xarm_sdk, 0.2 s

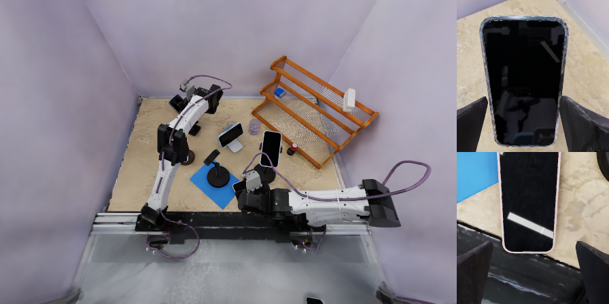R 85 -93 75, 53 22 -82, 40 -92 1, 89. L 518 227 162, 45 82 -35, 88 -48 -2, 76. Camera -108 12 855, 48 0 -88, 0 -100 1
right.set_servo_cartesian([85.4, -92.7, 75.5, 179.3, -34.7, 23.9])
right.set_gripper_position(845)
left.set_servo_cartesian([518.3, 226.8, 161.5, -176.1, -69.5, 57.5])
left.set_gripper_position(721)

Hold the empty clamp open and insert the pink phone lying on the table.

right.set_servo_cartesian([85.5, -89.3, 65.3, 179.4, -34.6, 23.8])
right.set_gripper_position(848)
left.set_servo_cartesian([518.5, 227.9, 155.0, -177.3, -69.2, 58.4])
left.set_gripper_position(336)
